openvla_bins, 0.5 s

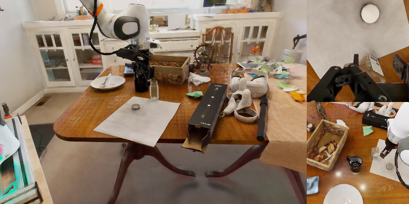R -46 -95 950, 5 88 47, -67 -32 67, 58. Camera 470, -4 -89 -46

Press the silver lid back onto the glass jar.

118 184 143 126 128 129 170
